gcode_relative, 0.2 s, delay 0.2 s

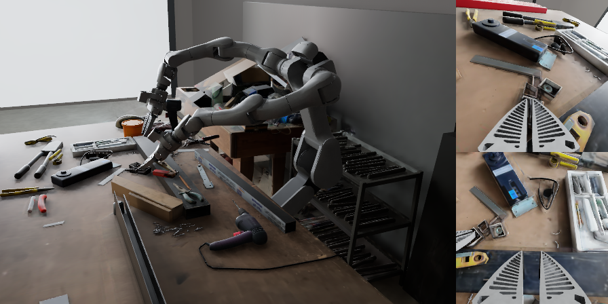R 620 -502 134, 39 3 -92, 8 -100 0, 30. L 672 -298 34, 58 -45 -68, -46 -87 18, 6. Camera 977 1679 822, -33 -88 -34, -94 35 0

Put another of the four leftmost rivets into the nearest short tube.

T1 G91 G1 X0.0 Y0.0 Z0.0 A0.0 B0.0 C0.0 S30.3
T2 G91 G1 X0.4 Y0.8 Z-0.4 A0.0 B0.0 C0.0 S21.3
